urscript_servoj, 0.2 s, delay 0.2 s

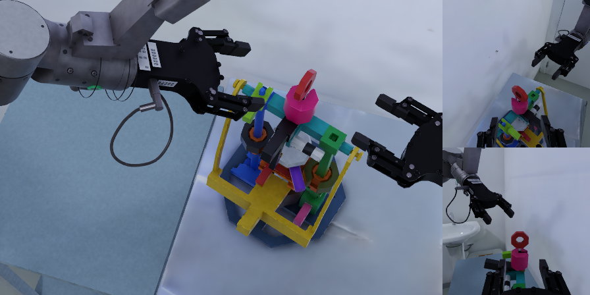R joints 71 67 -78 -97 81 -7 42, 478 -95 332, 29 96 2, 96 -29 -1, 48. L joints -93 58 69 -107 -88 51 -17, 473 56 370, 41 -76 -51, -88 -48 0, 61. Camera 104 -29 1031, 39 12 -91, 29 -96 0
servoj([1.2435, 1.1644, -1.3550, -1.6888, 1.4179, -0.1145, 0.7415]) # right
rq_move(79) # right
servoj([-1.6146, 1.0048, 1.2119, -1.8720, -1.5322, 0.8969, -0.2922]) # left
rq_move(32) # left

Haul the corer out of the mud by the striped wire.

rq_move(75) # right
servoj([-1.6152, 1.0057, 1.2127, -1.8752, -1.5343, 0.9043, -0.2949]) # left
rq_move(28) # left
